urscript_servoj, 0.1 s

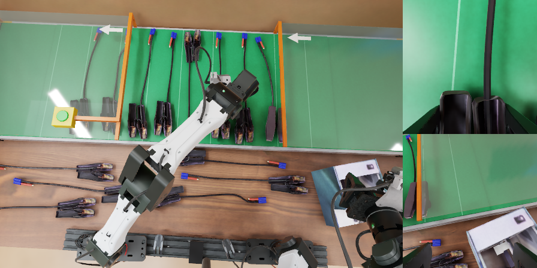R joints -56 47 61 -62 -32 -31, 193 -370 281, 75 -16 -64, -21 -98 0, 66. L joints -40 139 124 -63 -14 -44, 430 -58 76, 31 4 -95, 10 -100 -1, 49. Camera 145 3 858, 25 -1 -97, 3 -100 2
servoj([-0.9705, 0.8277, 1.0608, -1.0867, -0.5550, -0.5479]) # right
rq_move(76) # right
servoj([-0.7062, 2.4270, 2.1722, -1.1000, -0.2412, -0.7654]) # left
rq_move(122) # left

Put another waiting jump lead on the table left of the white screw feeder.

servoj([-0.7218, 2.2975, 2.1073, -1.1146, -0.2214, -0.7009]) # left
rq_move(174) # left
